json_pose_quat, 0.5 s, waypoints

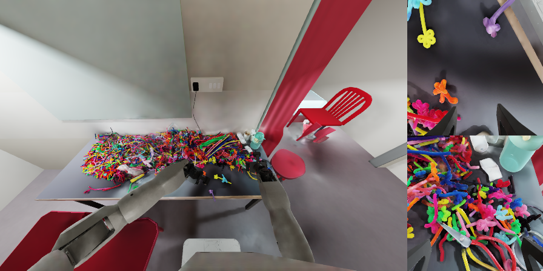R 586 -297 154, 77 -9 -63, 0 -99 14, 89. L 478 93 119, 5 -31 -95, -85 49 -21, 38. Base. Camera 157 61 899, 69 1 -73, 0 -100 -1
{"right": {"position": [0.586, -0.297, 0.154], "rotation": [0.064, 0.903, 0.031, 0.424], "gripper": 0.089}, "left": {"position": [0.478, 0.093, 0.119], "rotation": [0.054, 0.484, -0.860, 0.152], "gripper": 0.038}, "base": [0.000, 0.000, 0.000]}

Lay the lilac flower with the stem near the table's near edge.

{"left": {"position": [0.448, 0.029, 0.107], "rotation": [0.085, 0.234, -0.968, 0.034], "gripper": 0.039}}
